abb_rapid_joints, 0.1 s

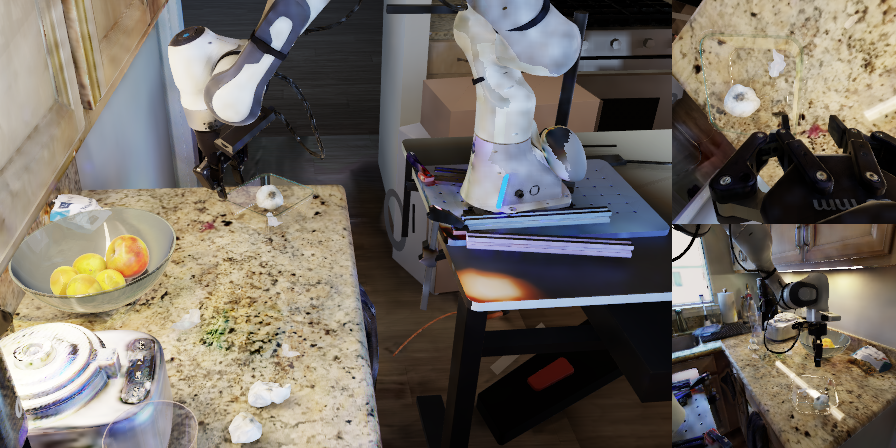R joints 33 34 -36 -119 16 139 28, 543 -68 115, -16 -18 -97, 64 73 -24, 50. Camera 468 1233 796, -10 -85 -51, -99 11 0
MoveAbsJ [32.7,33.9,-36.1,-119.2,16.1,138.9,28.1], vmax, fine, tool0;
g_MoveTo 49.7;

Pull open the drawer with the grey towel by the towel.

MoveAbsJ [33.4,23.3,-34.9,-132.7,16.7,147.0,17.6], vmax, fine, tool0;
g_MoveTo 87.2;
